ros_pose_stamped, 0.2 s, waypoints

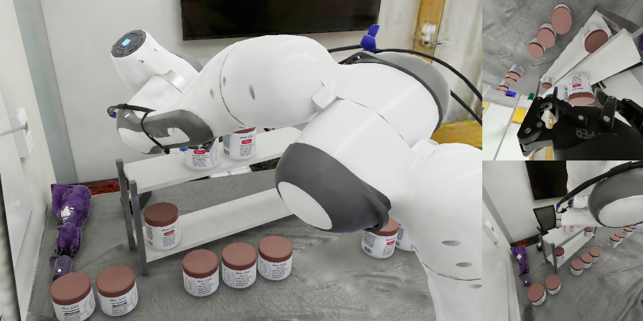R 650 276 386, 42 -37 -83, 67 74 1, 88. Camera -259 433 843, 84 -26 -48, -29 -96 0
pose: {position: {x: 0.6503, y: 0.2757, z: 0.3863}, orientation: {x: 0.346, y: 0.891, z: -0.101, w: 0.276}}
gripper: {position: 0.0882}

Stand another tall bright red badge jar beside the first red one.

pose: {position: {x: 0.6935, y: 0.2805, z: 0.4209}, orientation: {x: 0.336, y: 0.905, z: -0.091, w: 0.244}}
